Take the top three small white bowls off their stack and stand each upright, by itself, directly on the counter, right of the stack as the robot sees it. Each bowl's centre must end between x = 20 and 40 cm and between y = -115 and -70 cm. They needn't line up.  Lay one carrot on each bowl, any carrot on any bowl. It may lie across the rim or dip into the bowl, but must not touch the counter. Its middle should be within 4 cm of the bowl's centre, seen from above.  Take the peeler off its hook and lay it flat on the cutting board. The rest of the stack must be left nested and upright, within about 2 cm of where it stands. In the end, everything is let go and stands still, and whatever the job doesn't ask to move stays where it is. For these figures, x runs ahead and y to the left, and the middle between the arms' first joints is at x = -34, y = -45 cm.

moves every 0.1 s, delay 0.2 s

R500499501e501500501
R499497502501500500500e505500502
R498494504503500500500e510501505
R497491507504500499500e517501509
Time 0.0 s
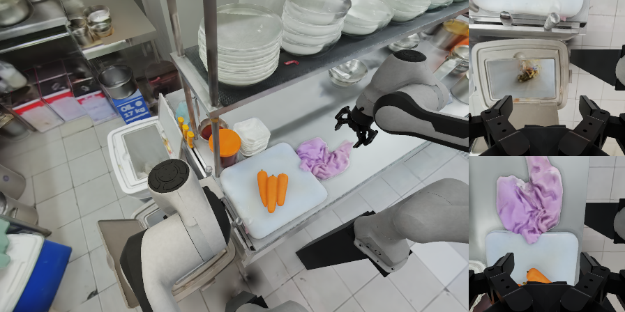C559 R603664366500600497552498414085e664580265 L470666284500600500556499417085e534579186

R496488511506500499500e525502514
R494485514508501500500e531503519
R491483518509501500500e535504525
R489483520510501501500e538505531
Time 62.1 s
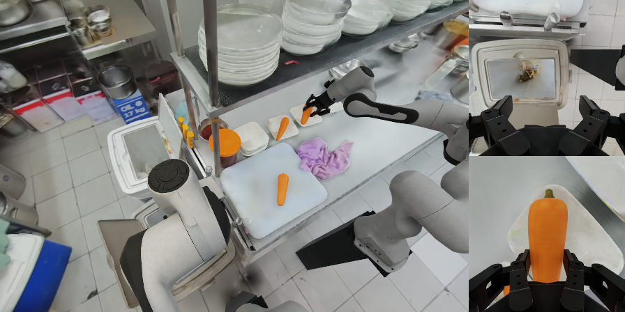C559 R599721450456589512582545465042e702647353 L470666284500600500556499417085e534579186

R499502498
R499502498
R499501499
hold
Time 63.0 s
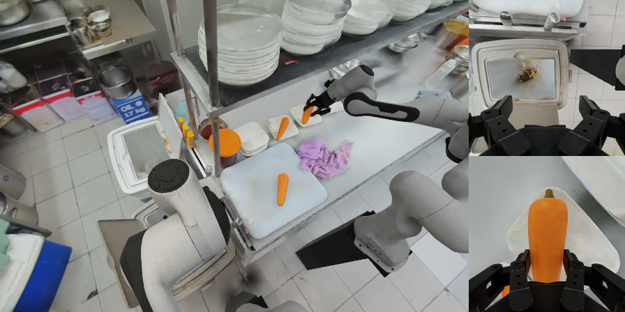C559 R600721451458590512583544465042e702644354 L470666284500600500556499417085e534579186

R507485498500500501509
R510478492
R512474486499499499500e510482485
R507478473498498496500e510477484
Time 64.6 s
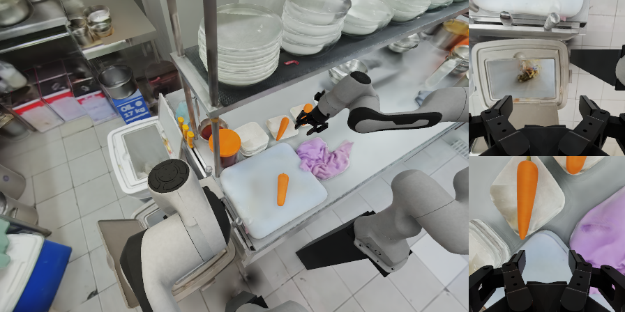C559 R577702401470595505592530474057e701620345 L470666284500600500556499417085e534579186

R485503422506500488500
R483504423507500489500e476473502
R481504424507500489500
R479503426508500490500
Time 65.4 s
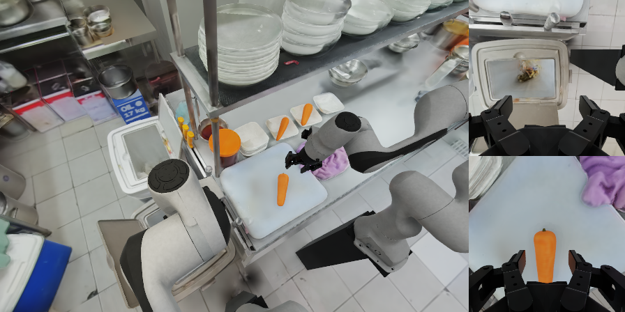C559 R561700349482598507596519482057e687606347 L470666284500600500556499417085e534579186

R495503475505503494500
R500503490505503495500
R503502499504504496500e490495500
R505501504503504497500e496498500
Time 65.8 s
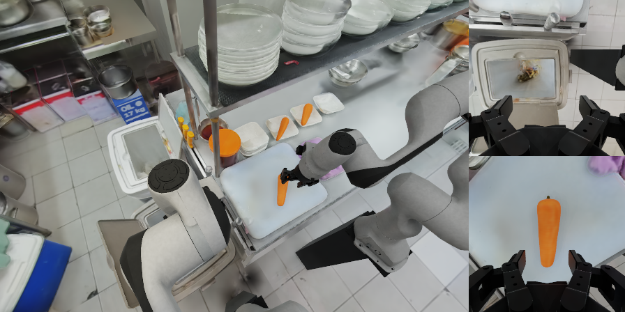C559 R556700335486599510597515484057e677601350 L470666284500600500556499417085e534579186

R505500505503503497500
R504500505503503497500
R504500505503503498500
R502499504502503498500
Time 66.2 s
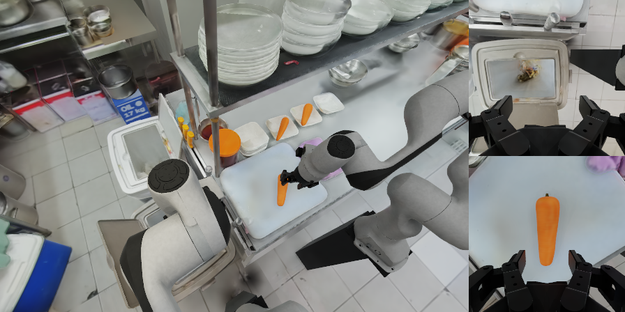C559 R556701334488599511598514483057e675600349 L470666284500600500556499417085e534579186

R500499503
R499499502
hold
hold
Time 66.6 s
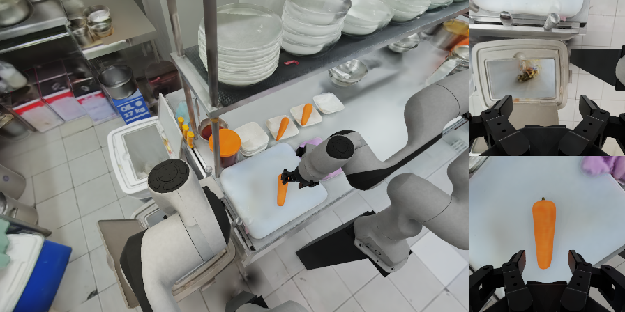C559 R557701335490599512597513481057e675600349 L470666284500600500556499417085e534579186

hold
hold
hold
R499507503
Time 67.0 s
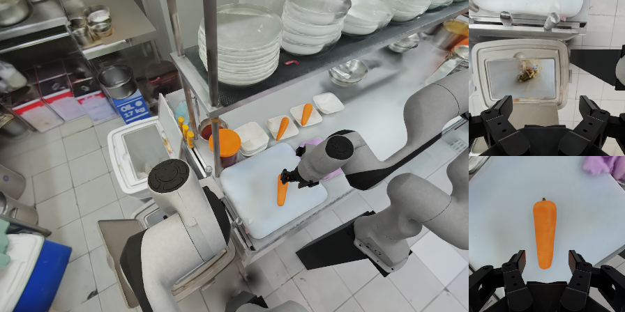C559 R557701335490599513597513481057e674600350 L470666284500600500556499417085e534579186

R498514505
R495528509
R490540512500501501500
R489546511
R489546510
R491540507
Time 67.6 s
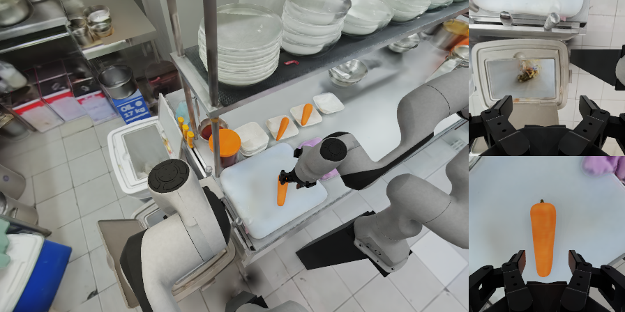C559 R557708337491599512597511480057e670599351 L470666284500600500556499417085e534579186

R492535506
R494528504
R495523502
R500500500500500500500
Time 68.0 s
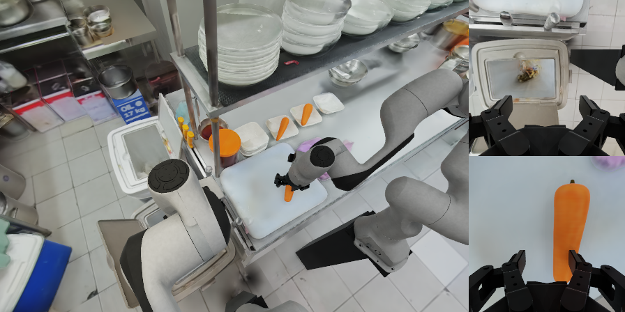C559 R555719340492599513597510479057e660599354 L470666284500600500556499417085e534579186

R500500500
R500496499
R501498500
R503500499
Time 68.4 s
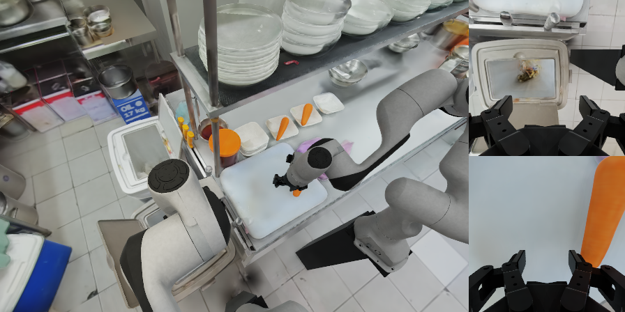C559 R554720340492599514597511479057e658599355 L470666284500600500556499417085e534579186

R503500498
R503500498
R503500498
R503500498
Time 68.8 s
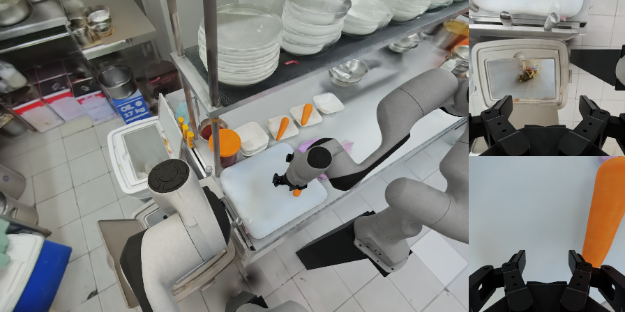C559 R554720340492599514597511479057e658599355 L470666284500600500556499417085e534579186

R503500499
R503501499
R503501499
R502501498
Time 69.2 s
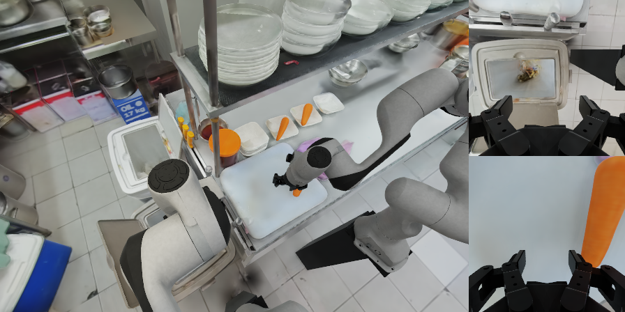C559 R554720340493599514597510478057e658598355 L470666284500600500556499417085e534579186

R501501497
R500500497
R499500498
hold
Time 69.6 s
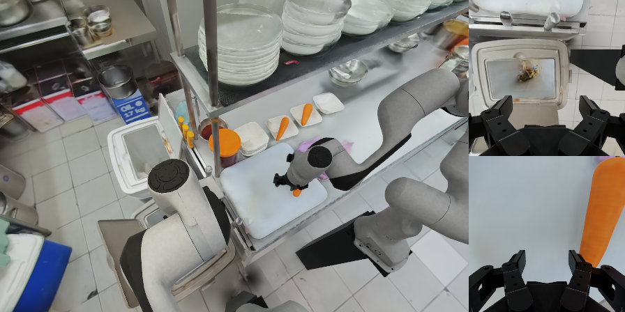C559 R555720340493599514597510479057e658598354 L470666284500600500556499417085e534579186

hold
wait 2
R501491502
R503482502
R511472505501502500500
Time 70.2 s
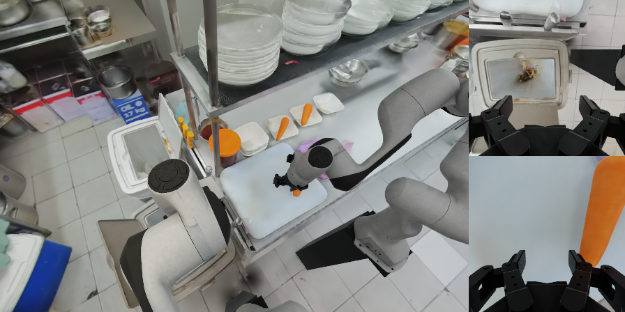C559 R554720340492599513597510479057e659598354 L470666284500600500556499417085e534579186

R520467509501504500500
R536471513501509500500
R548477516500513500500
R552484515499514501500
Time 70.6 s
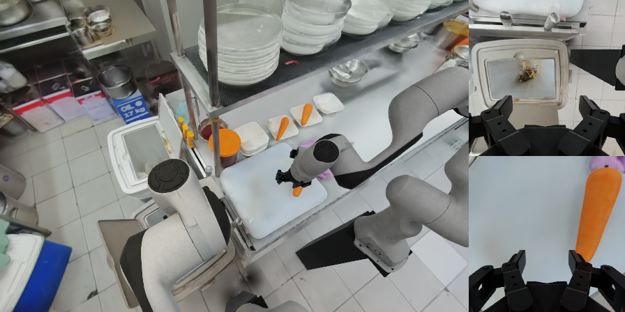C559 R556712341491599514597512477057e666596350 L470666284500600500556499417085e534579186

R550487513498514502500
R537495508498510502500
R525501504498508502500e541527495
R512516502499504502500e516520509
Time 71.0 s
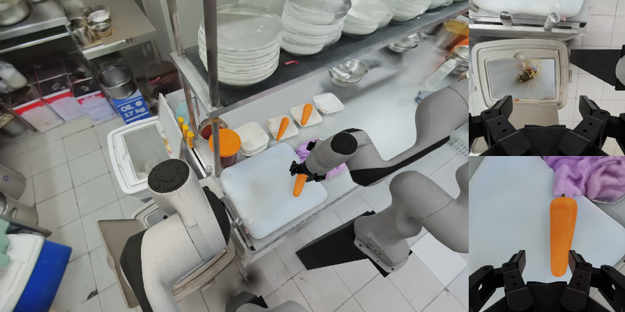C559 R571708347494599516592511464057e682596341 L470666284500600500556499417085e534579186

R502528503
R497536504
R493539503
R492533504
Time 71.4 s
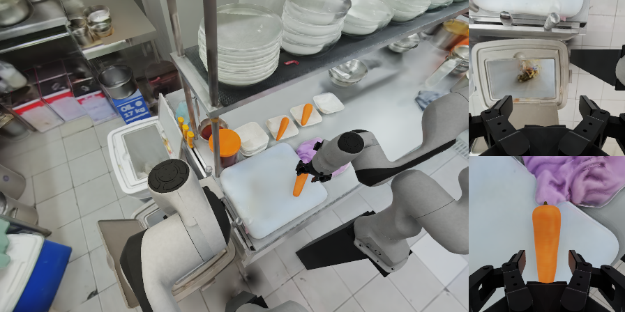C559 R577713348494599514591511460057e688600340 L470666284500600500556499417085e534579186

R491527508502502501500
R491516510503502501500
R491508510503502501500
R492504509503502501500
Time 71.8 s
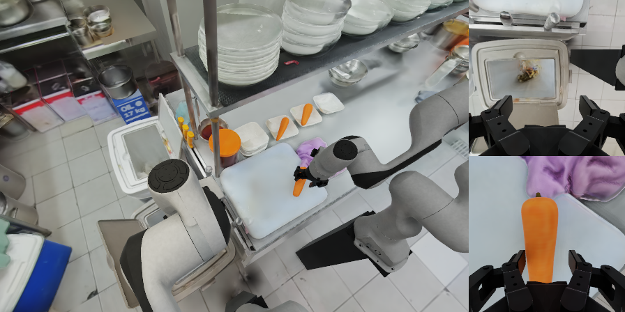C559 R577723347494599512591511460057e683601345 L470666284500600500556499417085e534579186

R493502508503502502500
R493502507503502502500
R493502506502502502500
R494502505
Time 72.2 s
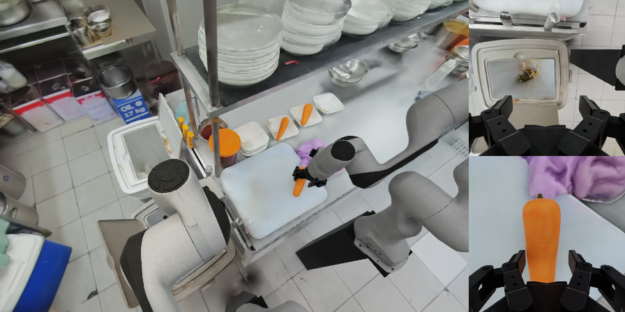C559 R577724348494599513591511460057e681601346 L470666284500600500556499417085e534579186

R496501503
R497500502
hold
hold
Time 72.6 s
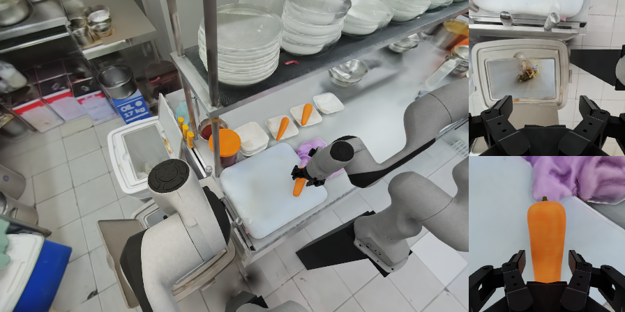C559 R575724349493599515590513459057e680601347 L470666284500600500556499417085e534579186

hold
hold
R500500499500500500460
R500500499500500500460
R500500499500500500460
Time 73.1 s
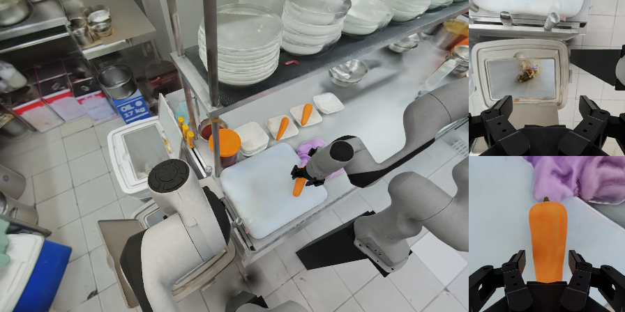C559 R575724350493599515590513459055e680601348 L470666284500600500556499417085e534579186

R500500499500500500460
R501500499500500500460
R501500499500500500460
R501491499500500500460
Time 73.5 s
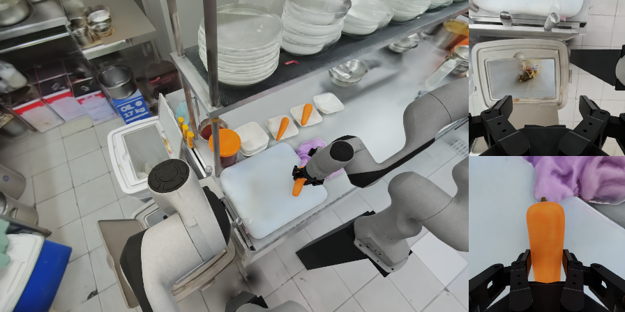C559 R575724350493599515590513459040e680601348 L470666284500600500556499417085e534579186

R501482499
R502468501
R505457502
R512458509499499500490
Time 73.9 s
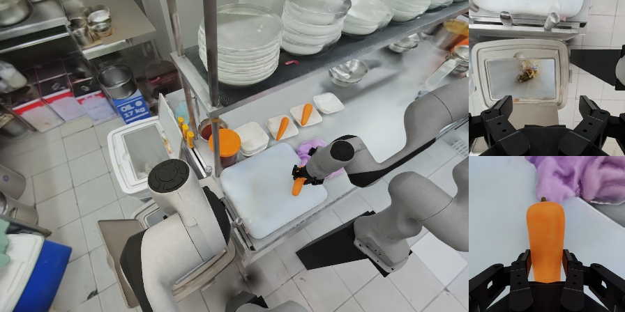C559 R574722350492598516590514458040e681601346 L470666284500600500556499417085e534579186

R517464516
R525476529498497502490
R531485539497497503490
R538490553497497504490
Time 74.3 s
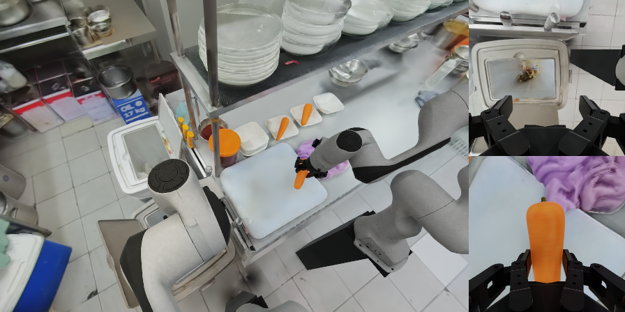C559 R575711355491598518589516458040e689601340 L470666284500600500556499417085e534579186

R542493566497497505490
R543494575497496507490e546541477
R542494579498496508490e540543483
R540494580499495509490
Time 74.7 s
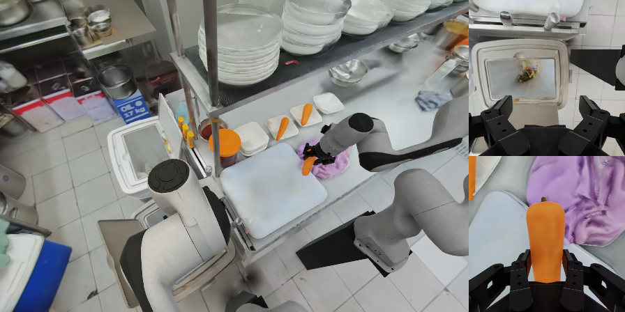C559 R586710371488598516589518458040e701607332 L470666284500600500556499417085e534579186

R539493580499495509490
R538493580499495510490
R537493580499495510490
R537493580498495510490
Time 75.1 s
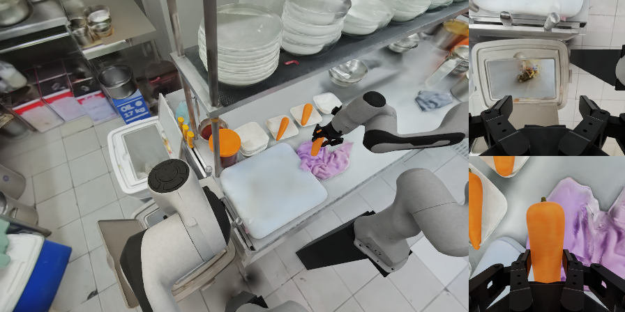C559 R600709396481597515588523459040e710616328 L470666284500600500556499417085e534579186

R536493580498495510490
R535493581498495510490
R533494581497495510490
R533494581497495510490
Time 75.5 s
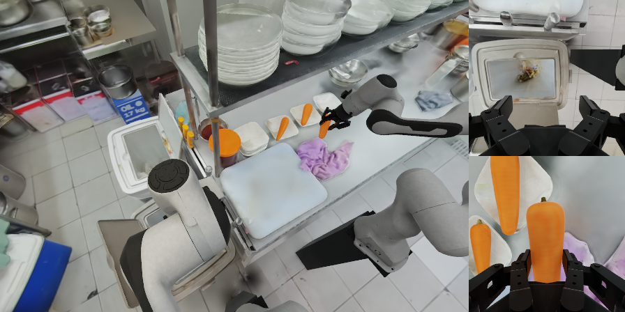C559 R613709420474595516587530461040e713625330 L470666284500600500556499417085e534579186

R533495582497494511490
R532495580497494511490
R532495579497495511490
R526495568497495510490
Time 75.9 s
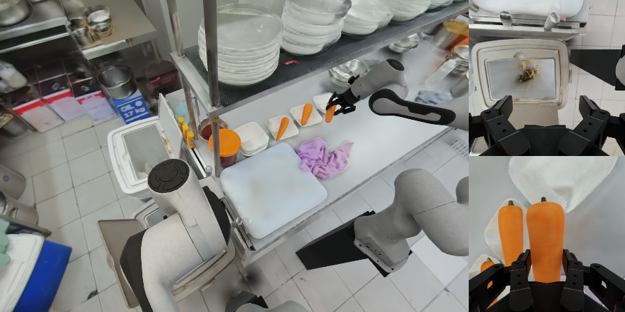C559 R626708445468593515585536462040e712633337 L470666284500600500556499417085e534579186

R521496559498495509490
R513503544498495508490
R508511534498496507490
R503519523498496506490
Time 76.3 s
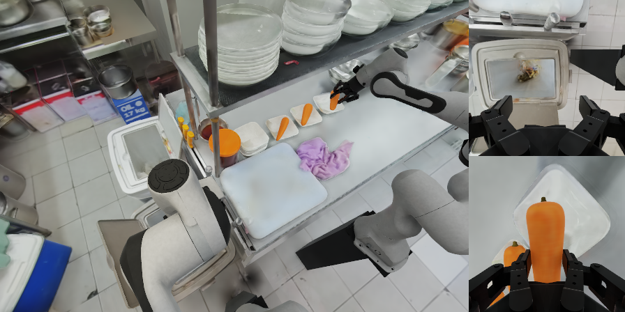C559 R635709465462592514584540463040e708641346 L470666284500600500556499417085e534579186

R500524517499496506490e488512516
R498521510499497505490e491507511
R498515508500497505490
R499508506501498504490
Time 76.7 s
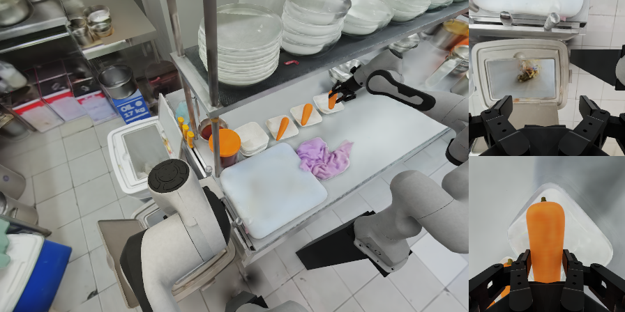C559 R637717471461591511584541463040e704646352 L470666284500600500556499417085e534579186

R498504506501498505490
R499499505501498505490
R498495505502498505490e498497501
R498492506502498505490e499496501
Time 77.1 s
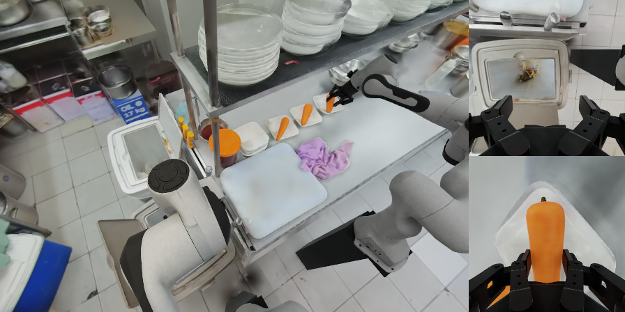C559 R637724471461591510584540463040e702648354 L470666284500600500556499417085e534579186

R499491505502498504490
R500491504501498503490
R500491503501498503490
R501492503
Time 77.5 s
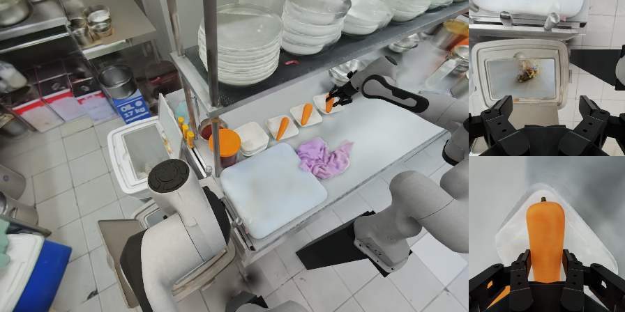C559 R636724472459590511583542463040e702648354 L470666284500600500556499417085e534579186

R501493502
R501495501
R501497500
hold
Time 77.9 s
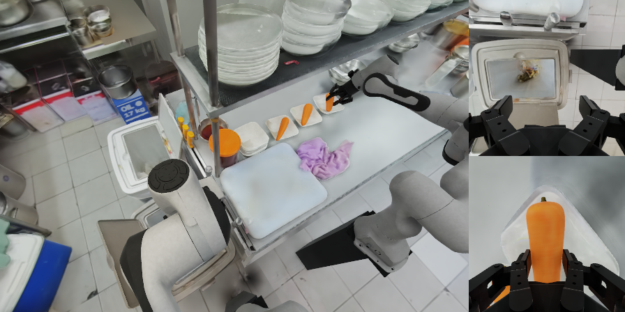C559 R636723473456589511582545465040e702648354 L470666284500600500556499417085e534579186

hold
hold
hold
hold
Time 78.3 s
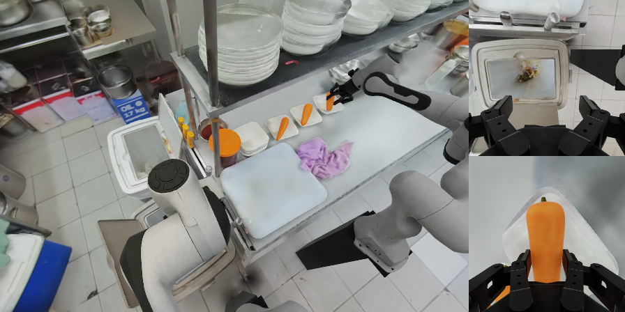C559 R636722473457589511583544465040e702647354 L470666284500600500556499417085e534579186

hold
hold
hold
R499500500500500500516 L497500507502500497500
R499500500500500500516 L493499514504500493500
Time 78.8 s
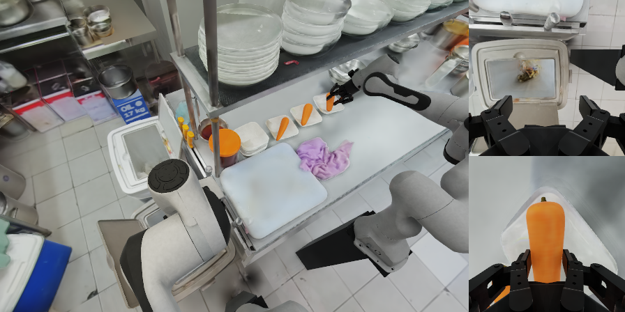C559 R636722473457589511583544465040e702647354 L470666284500600500556499417085e534579186

R503493499500500500516 L485498533510500485500
R506486498500500500510 L477498549514501478500
R511475492 L468498566518502471500
R516466486 L461500577519502467500
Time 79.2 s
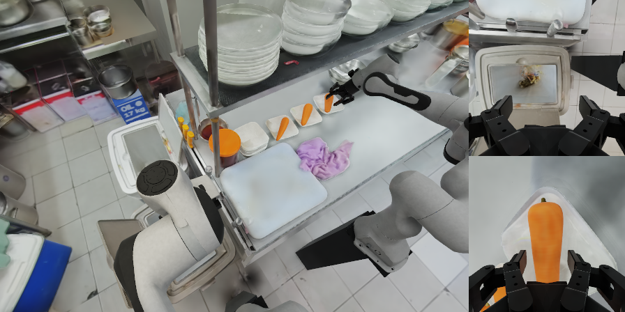C559 R636722473457589511583544465055e702646354 L469665288508600506556500417085e531578189

R518464470499499500509e520474472 L455502585520502465500
R517466456498498499509 L453503588520503465500
R515467439498498499517 L454503589519504465500
R514467427497498498510 L454503589520504466500
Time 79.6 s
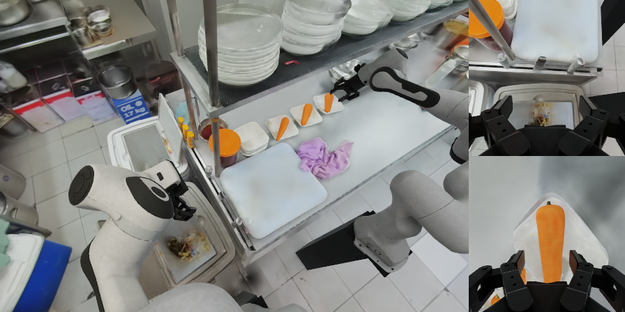C559 R640712472455589513581546465062e705642350 L461663307540587529557501418085e514573205

R511469426497499498515 L456503590520504467500
R510472430497500498507 L458505590520504469500
R507479443497500498509 L463506589519505470500
R504484455497500498500 L468507588518505472500
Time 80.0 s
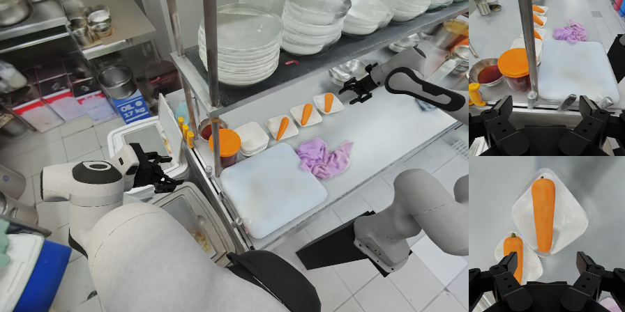C559 R644702457455588513582547466080e712634337 L452661331567558546557499418085e496577234

R501491470498501498500 L476507588517505474500
R500495481 L482507587517504475500
R499497488e503501493 L489505578514504478500
R500497492 L492504569511504481500
